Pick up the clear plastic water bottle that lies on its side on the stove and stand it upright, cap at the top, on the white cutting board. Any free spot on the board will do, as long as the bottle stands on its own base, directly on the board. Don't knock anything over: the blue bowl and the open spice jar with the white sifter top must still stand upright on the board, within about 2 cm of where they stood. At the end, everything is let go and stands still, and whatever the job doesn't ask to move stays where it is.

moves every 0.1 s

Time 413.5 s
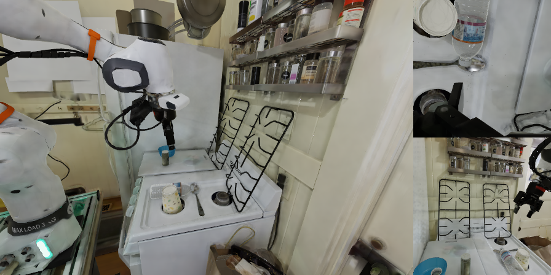C519 R468560390505595532468471590086e358469322

R503509503498500505500
R507517507496499509500
R513535513492498520500
R520548519488497529500
R525557523486497537500
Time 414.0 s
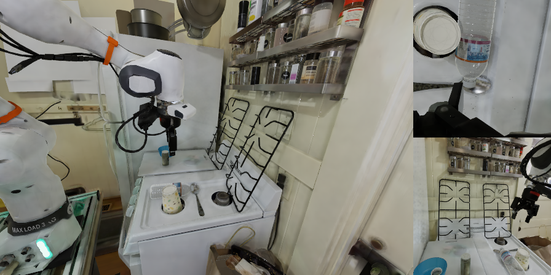C519 R468569391489596525470473592086e371467330

R530563525484497541500
R531567524483497543500
R530568523483496543500
R526567519485497538500
R523565516487498533500
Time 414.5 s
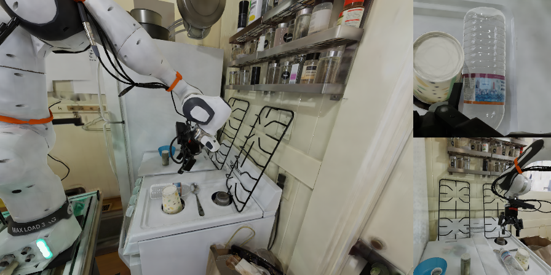C519 R473593397444583506477478595086e414473354

R518551512491499522500
R514535508495500513500
R511513506497501507500
R508496505499501504500
R506487504
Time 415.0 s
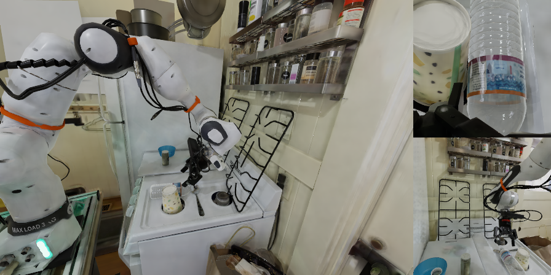C519 R477608399433575499478482596086e431486364

R504486503
R502489502
R501491501
R501493501
R501495501
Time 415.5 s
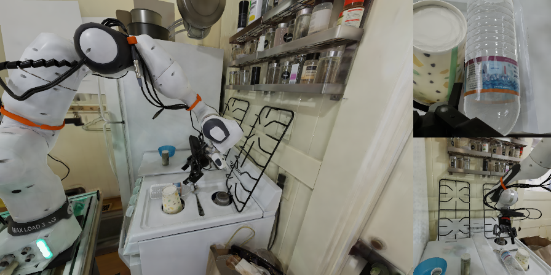C519 R477605399432574500479481596086e431486364

R500498501
hold
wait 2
R499513500
R499526499500499500500
R499540499
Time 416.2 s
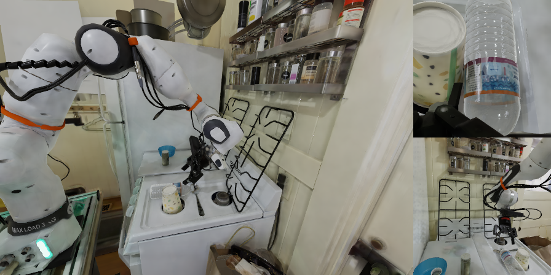C519 R477607399431573500481482596086e432488365

R500551500
R501550501
R502545502502498499500
R502534503502498498500
R504525504502498498500
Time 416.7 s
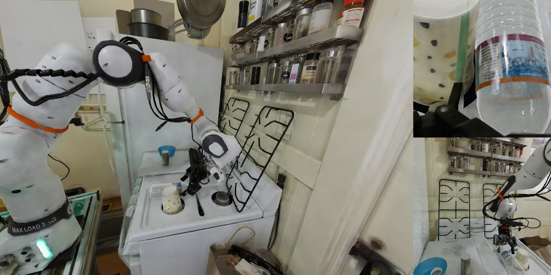C519 R476621398430571499482483597086e437494367

R505516504503498497500
R506510505503497497500
R506507504503497497500
R505506504503498497500
R504506503502498497500
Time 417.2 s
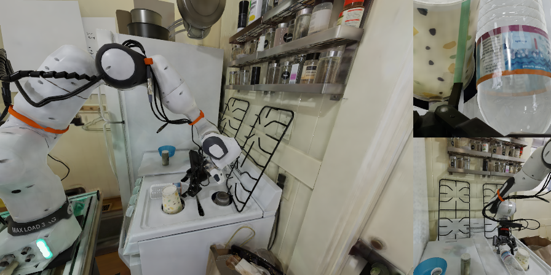C519 R476623398430572499481482597086e438495368

R503506503502498497500
R502506502502498498500
R501505501
R500503499
R500501499
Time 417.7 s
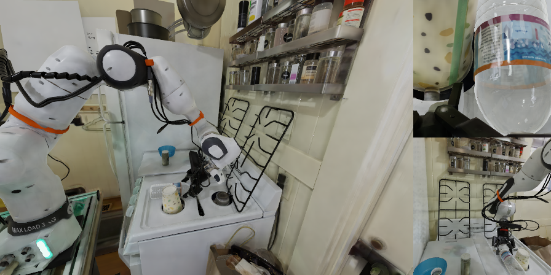C519 R477624400432573500479481596086e438495368

R499500498
hold
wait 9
R500498500500500500460
R500498500500500500460
R500498500500500500460
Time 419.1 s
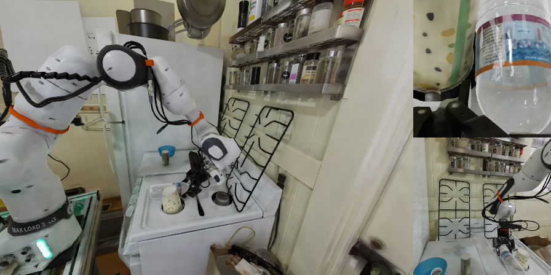C519 R477625399432573500479481596070e439495368

R500498500500500500460
R500498499500500500460
R500499500500500500460
R500499500500500500460
R500499500500500500460
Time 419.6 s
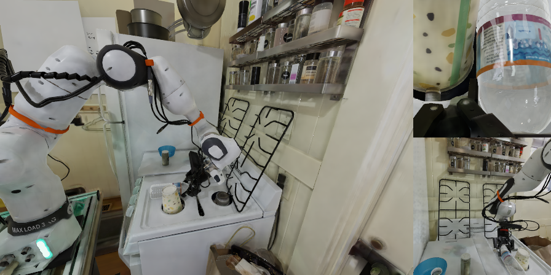C519 R477625399432573500479481596062e438495368

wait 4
R500492500500500496490
R500485500500500493490
R501468500500500484490
R500454501500500477490
R497443502500501472490
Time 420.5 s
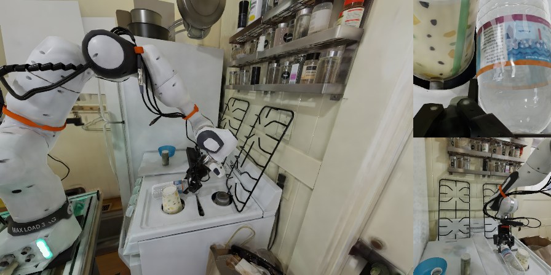C519 R480619400444583500475483595062e430487365

R492436502499503469490
R489436499499505468490
R488440496499506467490
R489447496499507467490
R491452497500507468490
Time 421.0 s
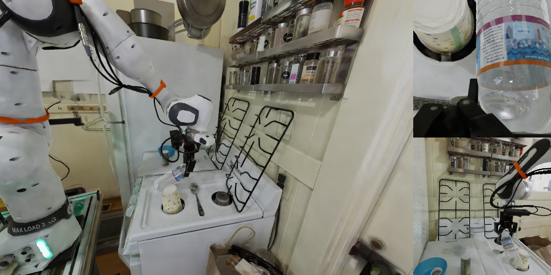C519 R481598401483599499473496596062e404469352

R493458502501508468490
R495462507501509468490
R496468512502509471490
R497473516503509473490
R500480514503508480490
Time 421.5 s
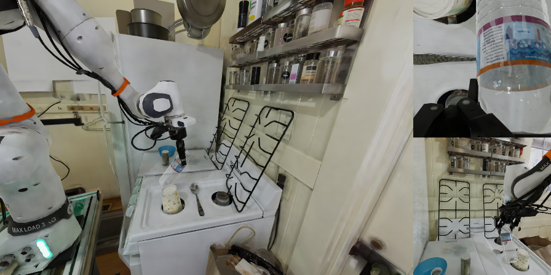C519 R479587404522598499481505598062e386464341

R503485511503507485490
R506489506502505491490
R508491503502504495490
R509492502502503497490
R509493502501502498490
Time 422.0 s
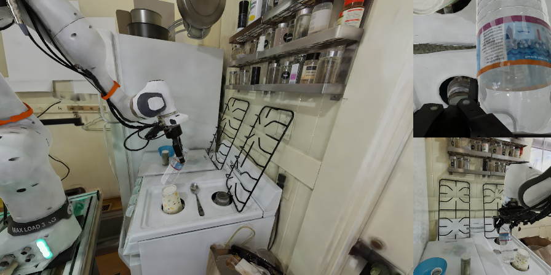C519 R478586405531595499485506599062e382464339

R508493503
R507493503
R507493503
R506494503
R505496503
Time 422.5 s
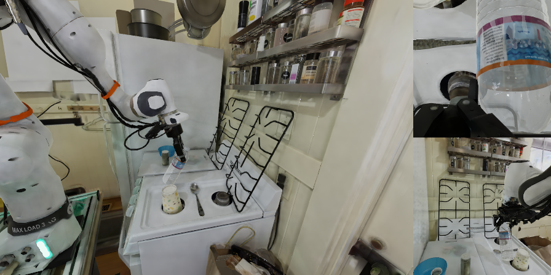C519 R480584406532595500486505599062e382464339

R503498502
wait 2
R500502499
R500503499
R500503499
R500502499
hold
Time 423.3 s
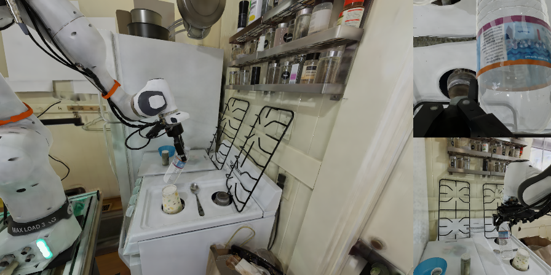C519 R480584406532595500486505599062e382464339

hold
hold
hold
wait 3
R502497507
R505494514501501499490
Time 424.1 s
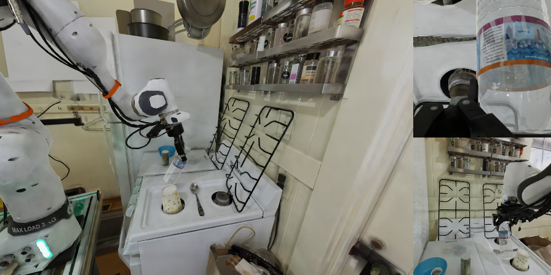C519 R481583406532595499487505599062e383464340

R510489533501503494490
R513485549502505490490
R514484564502508484490
R514486571503510481490
R513491575504511478490
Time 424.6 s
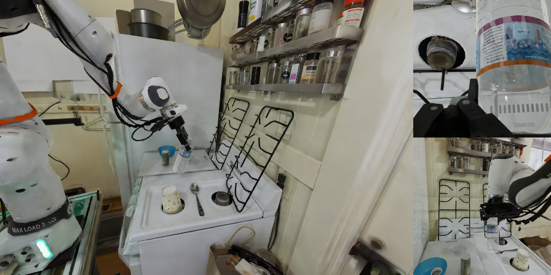C519 R485577425549587498495506600062e387465347

R513495577505512477490
R512503577505512477490
R512509578505512478490
R511519567504508484490
R510527556503505491490
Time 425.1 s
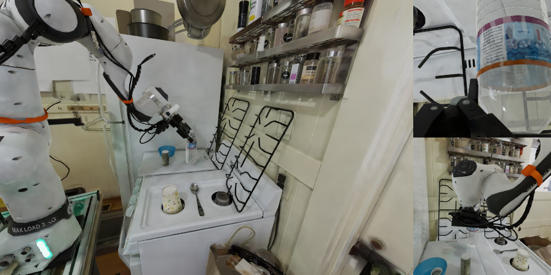C519 R488576449571570493510500600062e399469361

R508530536502502497490
R507529521
R503522511
R500517506
R497510504
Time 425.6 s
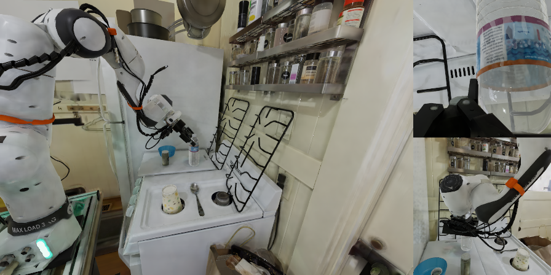C519 R491584456572569492512498599062e407474369

R496506502
R496504502
R496504501
R495504501
R495505501
R495505501
R496504500
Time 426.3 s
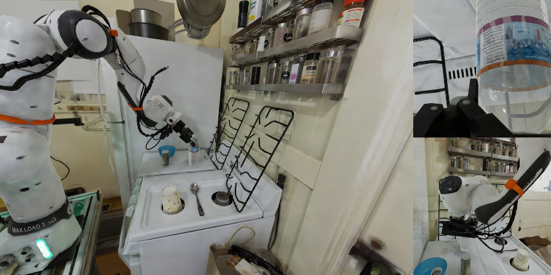C519 R491585457573568492512499599062e407475369

R497503499
R498503498
R498503498
R498503498
R498502498
R498502498
R498502498
R498502498
R498502499
R498502499
R499502499
R499501499
R499501499
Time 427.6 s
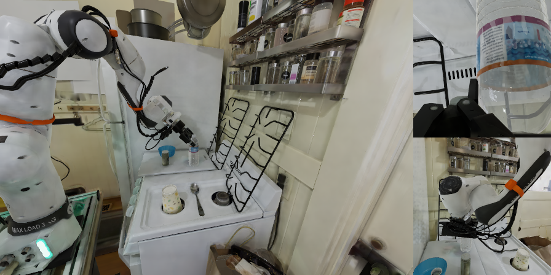C519 R490585457573568493511499599062e407475369

R498501499
R499501499
hold
hold
hold
hold
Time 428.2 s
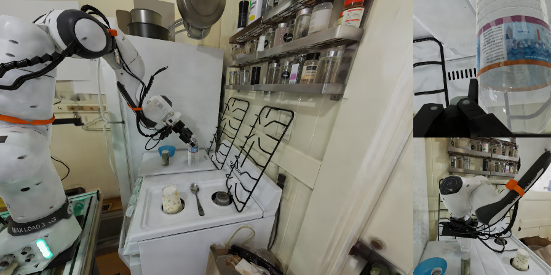C519 R490585457572569493511499599062e407475369

R500501500500500500525
R500501500500501500525
R500501500500501500525
R500500501500501500518
R502497502501501499509
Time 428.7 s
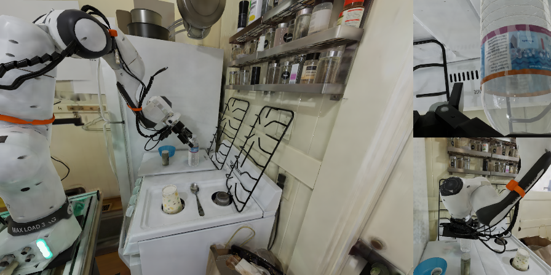C519 R490586456572569492511500599086e407475369

R502497503
R502497503
R502497503
R502497503
R502498502
R501499501
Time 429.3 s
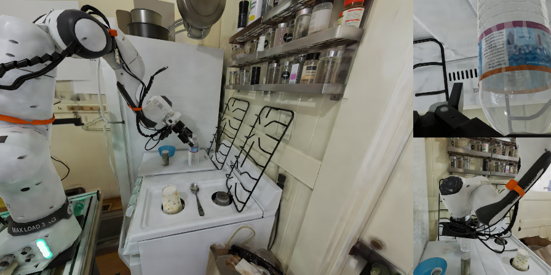C519 R490585456572569493511499599087e406475369

hold
R495495501
R490490501
R478475502
R468462501
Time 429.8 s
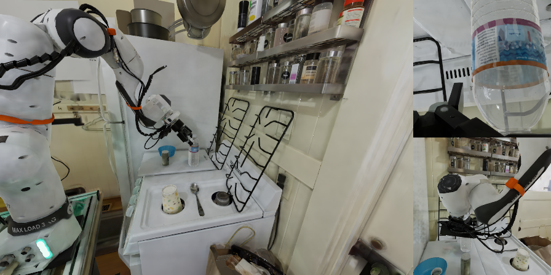C519 R488583458573568494511497599087e405474369

R464454498
R463450495
R471460490497500501500
R478470488496500501500
R487485487496500502500
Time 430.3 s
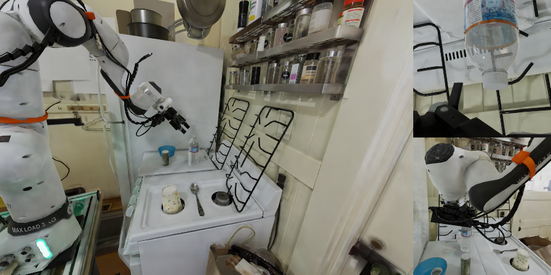C519 R478567461574567495512495599087e396470363

R492496487496500502500
R494502488496500502500
R495504489496500502500
R495503490497500502500
R496502491497500502500
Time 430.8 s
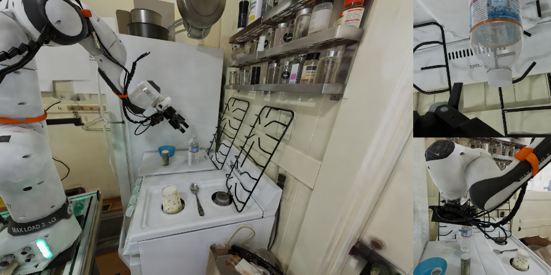C519 R477566460573568494512497599087e395469362

R496501492
R497499494
R498499496
R499499498
hold
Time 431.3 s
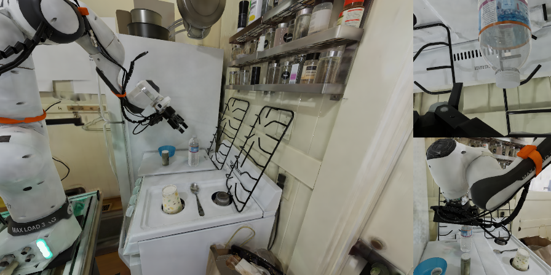C519 R476566458572569492511499599087e394468361

hold
hold
R501501502
R501501502
R501501502
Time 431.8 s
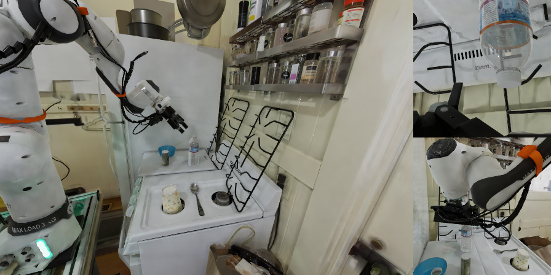C519 R476566457572569492512499599087e394468361

R501501502
R501501502
R501501502
R501501502
R501501502
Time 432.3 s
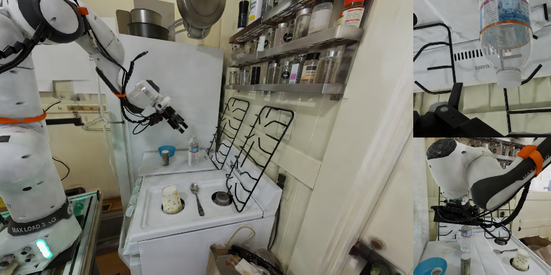C519 R476566457572569492512499599087e394468361

R501501502
R501500502
R501500502
R501500502
R501500502
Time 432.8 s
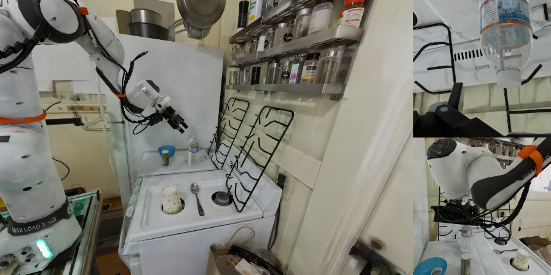C519 R476566457572569492512499599087e394468361

R501501502
R501500502
done
